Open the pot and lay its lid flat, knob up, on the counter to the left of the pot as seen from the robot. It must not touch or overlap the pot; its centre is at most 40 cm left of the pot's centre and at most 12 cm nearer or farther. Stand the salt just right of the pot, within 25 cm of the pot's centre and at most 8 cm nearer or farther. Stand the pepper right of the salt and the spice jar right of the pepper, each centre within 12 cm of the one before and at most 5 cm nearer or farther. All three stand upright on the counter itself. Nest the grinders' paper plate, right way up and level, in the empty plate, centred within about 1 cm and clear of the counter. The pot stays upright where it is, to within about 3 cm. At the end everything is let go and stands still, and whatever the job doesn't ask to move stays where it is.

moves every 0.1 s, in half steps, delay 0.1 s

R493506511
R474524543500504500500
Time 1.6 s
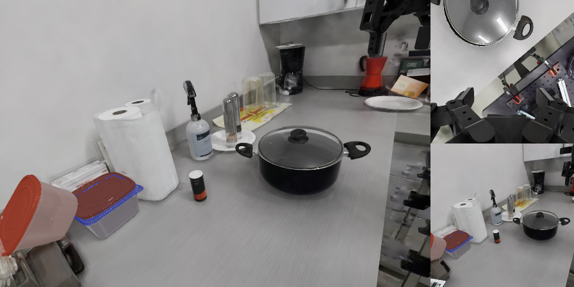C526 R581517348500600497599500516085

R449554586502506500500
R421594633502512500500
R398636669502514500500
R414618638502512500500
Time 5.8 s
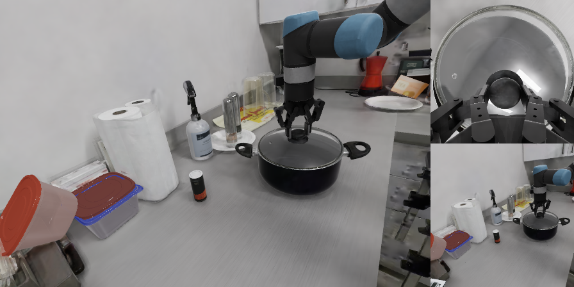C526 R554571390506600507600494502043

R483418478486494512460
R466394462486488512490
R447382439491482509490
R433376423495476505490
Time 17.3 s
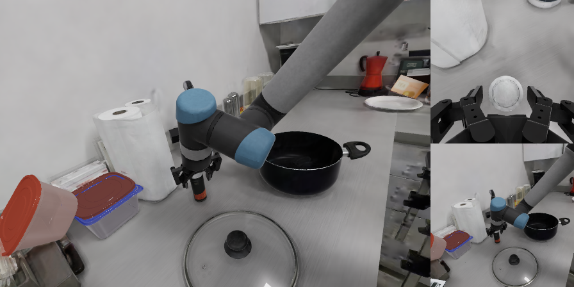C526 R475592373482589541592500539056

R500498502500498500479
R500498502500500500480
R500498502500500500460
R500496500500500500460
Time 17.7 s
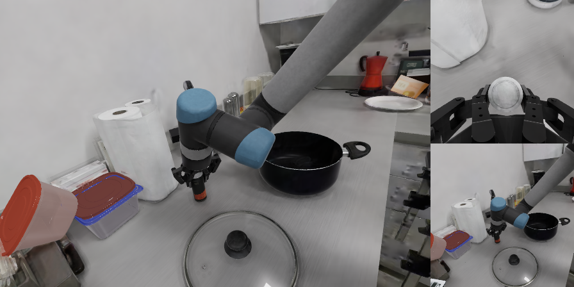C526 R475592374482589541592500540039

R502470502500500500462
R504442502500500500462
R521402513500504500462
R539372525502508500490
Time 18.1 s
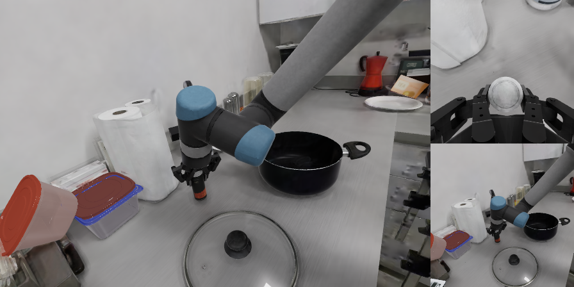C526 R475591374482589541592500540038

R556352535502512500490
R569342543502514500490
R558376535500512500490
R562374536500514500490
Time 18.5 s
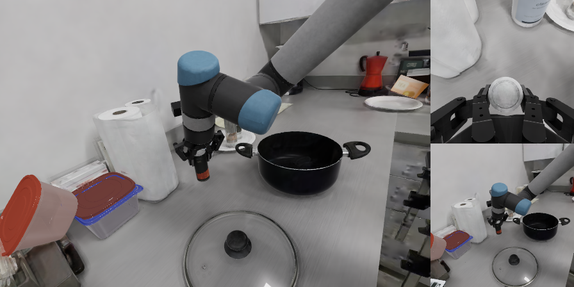C526 R480574378484589542593500537038

R566372538500514500490
R564374538500516502490
R564378536500514502490
R547410526500512502490
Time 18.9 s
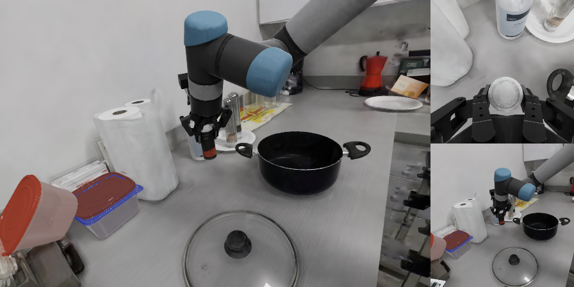C526 R487559383486589543595499532038

R532440516500508502490
R519464508500506500490
R512480503
R506488501
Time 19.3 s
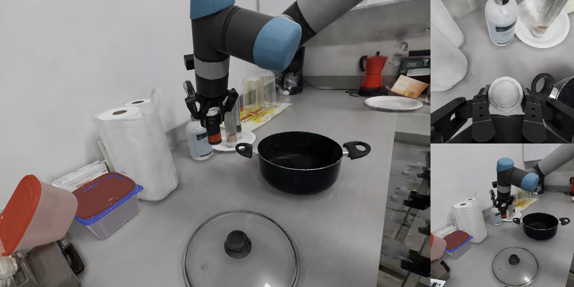C526 R492551385487589543596500529038

R504490500
R502492500
R500494500
hold
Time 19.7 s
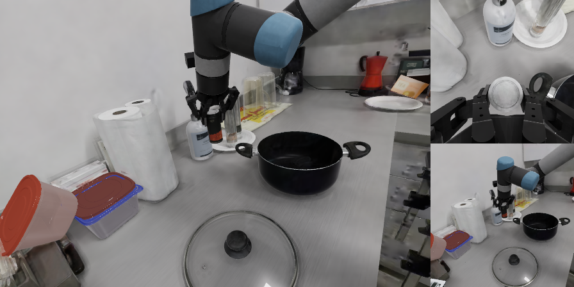C526 R492550385488589543596499528038

hold
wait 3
R510508515500502500490
R540522565500512500490
R592544636500526500490
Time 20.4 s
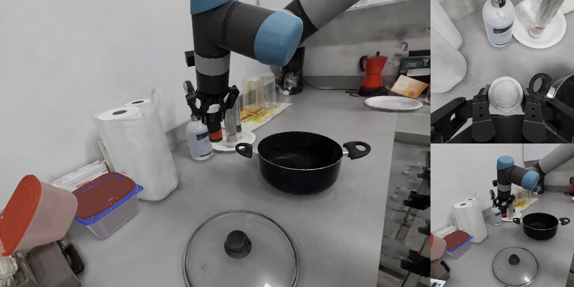C526 R493549386488589544596500527038

R659572711500542500490
R644566687500536500490
R705586729498548500490
R664568670498536498490
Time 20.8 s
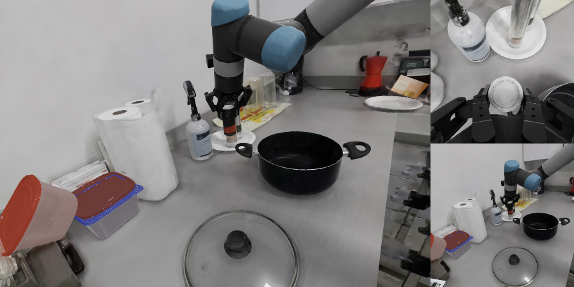C526 R506554406493589546599501514038

R732588706498548498490
R684570656498538498490
R759590687498550498490
R706572639498538498490
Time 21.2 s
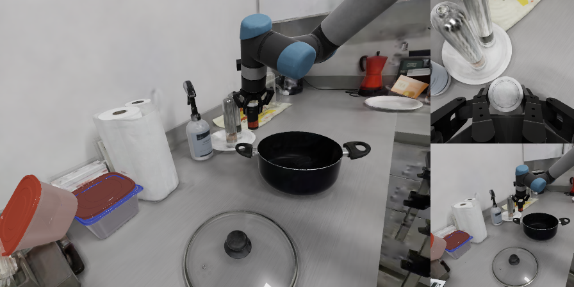C526 R529562429502589546600501495038

R779588658498550498490
R720570614498538500490
R783584624498548500490
R719566588498536500490
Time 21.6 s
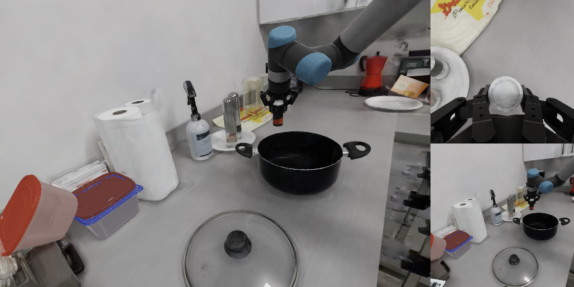C526 R558570448510589545597501476038

R767576586498544500490
R702560557498532498490
R731566553496538498490
R727564540496536500490
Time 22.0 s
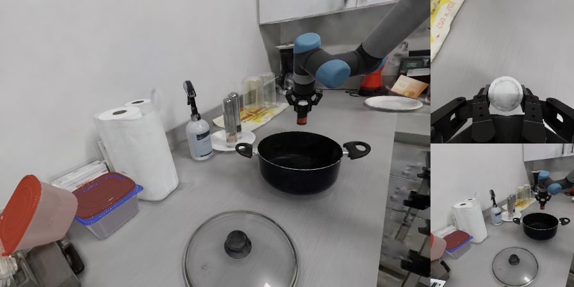C526 R587578459518589543591501460038

R698556529496532500490
R645544516498522500490
R590532505498512500490
R548522500498506500490
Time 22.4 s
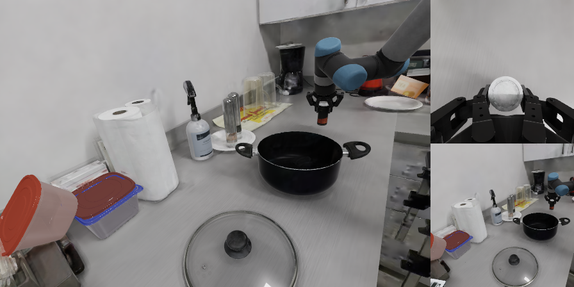C526 R610583464524589540585501447038

R525516497
R511514495
R507512495
R503512494
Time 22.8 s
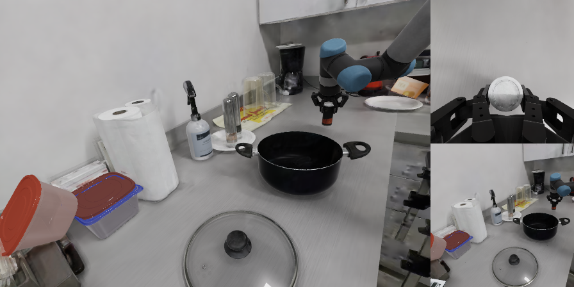C526 R614584464524589539584501445038

R500508496
R500506498
R498502500
hold
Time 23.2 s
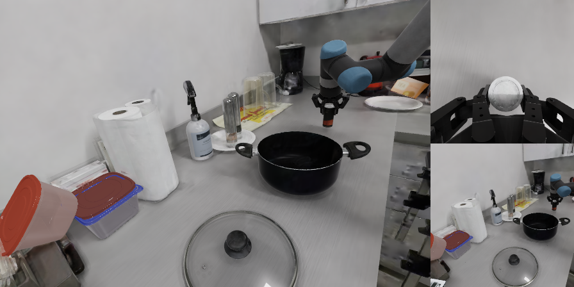C526 R615586464524589538584500446038

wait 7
R500502500
R500506500
R500514500
R500524500
R500526500
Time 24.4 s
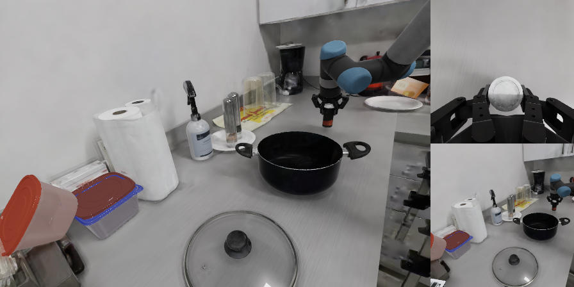C526 R615586464524589538584500446038

R500526498
R500520498
R500516498
R502512498
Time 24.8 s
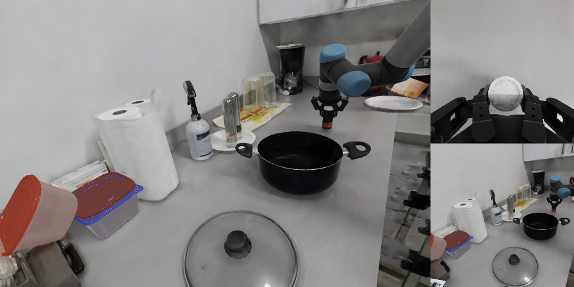C526 R614588464524589538584500446038

R502508496
R502508496500500500528
R502506496500500500528
R499484492500500500537
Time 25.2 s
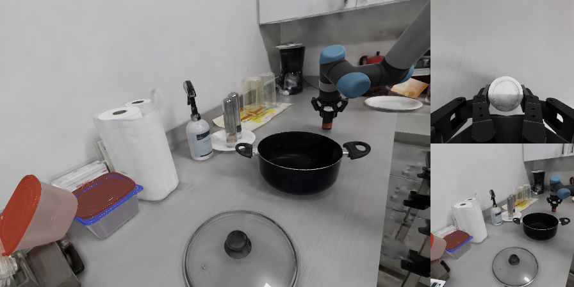C526 R614589464524589539584500446038

R495458489498500500537
R484420484498500500540
R474388481500498500526
R456366480500496500511
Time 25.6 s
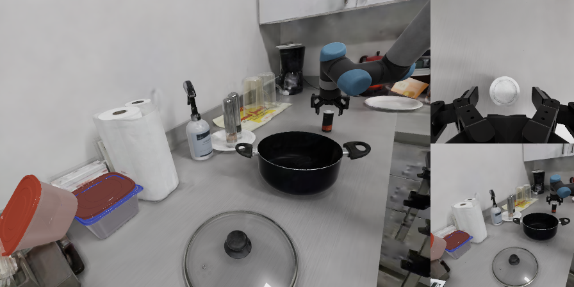C526 R614586463524589538584500446074

R442354483502492500510
R429350485502490500500
R421348488502490500500
R427362491502490500500
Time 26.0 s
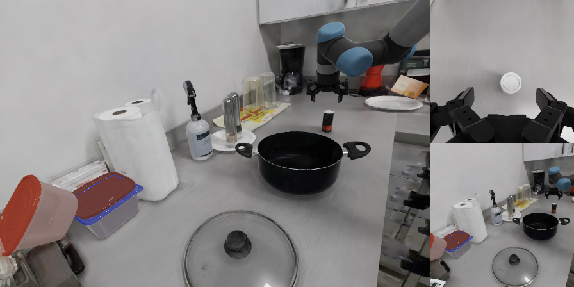C526 R608570460523589538586500449085

R433376492502492500500
R452408494502494500500
R468438496
R482460500
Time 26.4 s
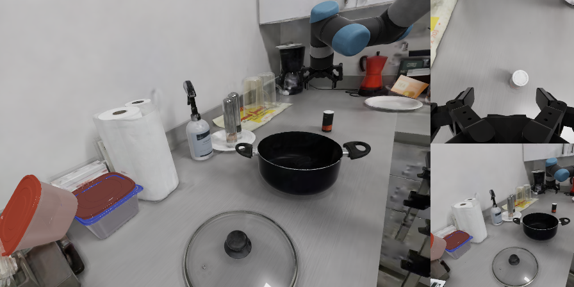C526 R600558459522589539588500452085

R490476501
R496482501
R498486502
R498488502
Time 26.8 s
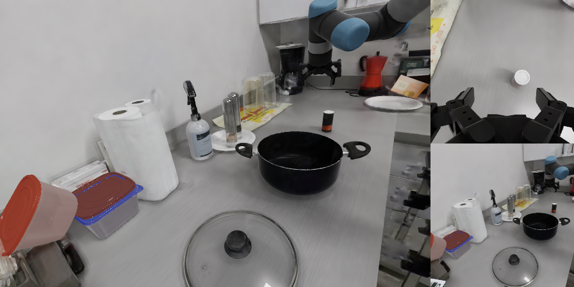C526 R598554459521589540588500453085

R500492502
R500496500
hold
hold
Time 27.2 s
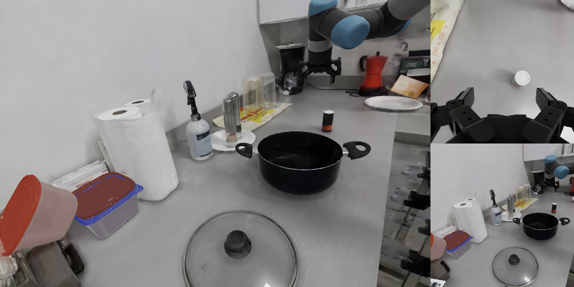C526 R598552459521589540588500453085

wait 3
R477500505498496500500
R412494513498486500500
R318486522498472500500
R212480517498458500500
R244484513500462500500
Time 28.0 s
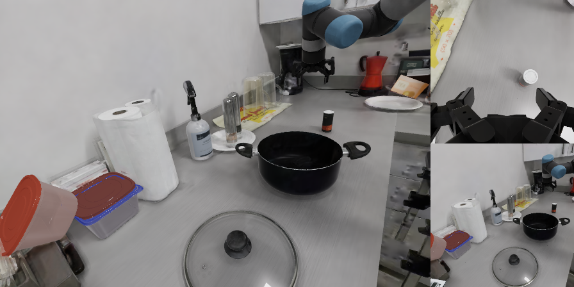C526 R589551461519589541590500457085

R179480488500454500500
R256488484500466500500
R203486455500458500500
R273492460498468500500
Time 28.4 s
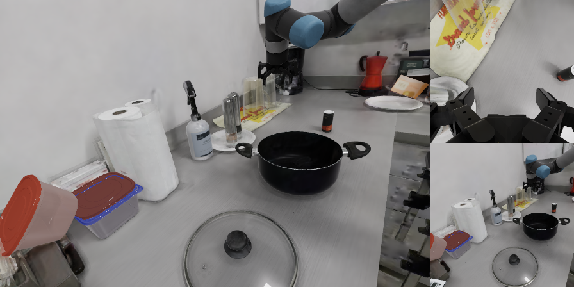C526 R554548461512589544596501473085

R234490433498462498500
R301496445498472498500
R287496429498470498500
R321498433500474500500
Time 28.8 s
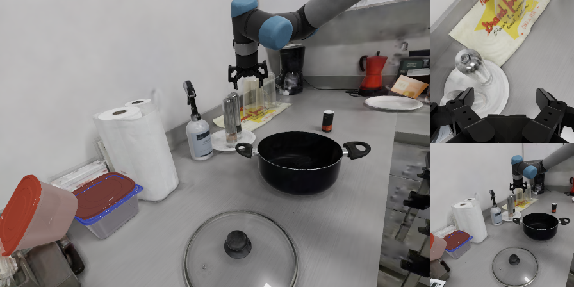C526 R525546455505589545599500488085

R368500447500480500500
R414502463500488500500
R452504480500492500500
R475506489
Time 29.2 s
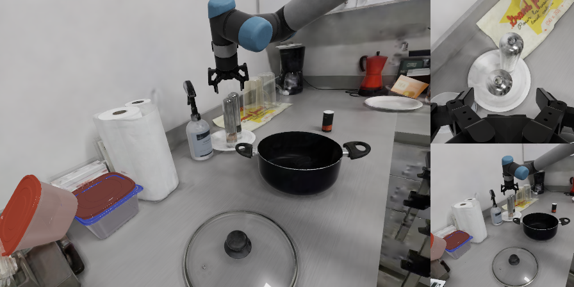C526 R508545448501589546600500496085

R488508497
R494508499
R496506500
R498504500
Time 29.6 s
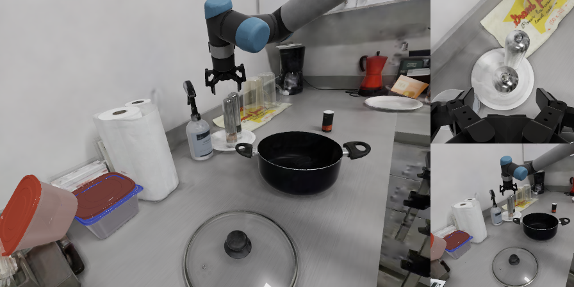C526 R506546447501589546600500498085

hold
hold
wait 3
R503510506500500500494
R503522510500502500494
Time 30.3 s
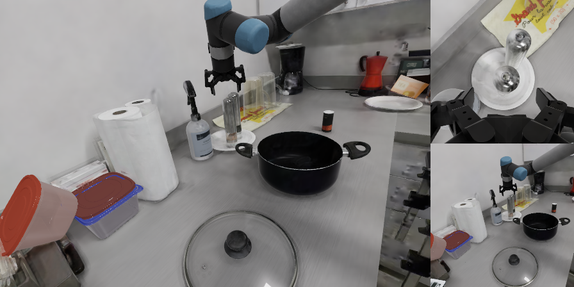C526 R505546447501589546600500498085

R504532517500502500494
R505540521
R506538519
R505538521500500500493
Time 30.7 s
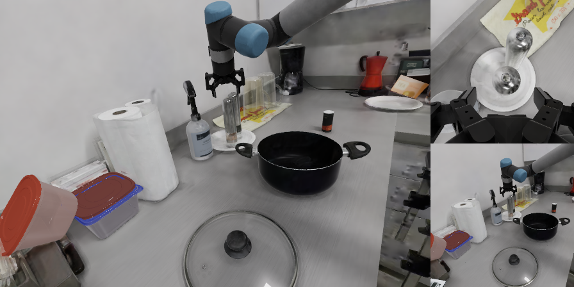C526 R505549449501589546600500498079

R505540521500500500493
R505542523500500500493
R505544525
R503540523
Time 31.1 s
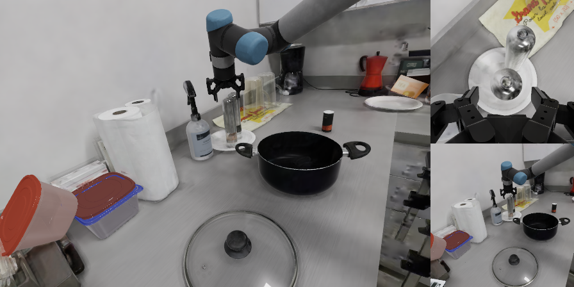C526 R506554451501589546600500498072

R503536521
R503534521
R504528517
R502524514
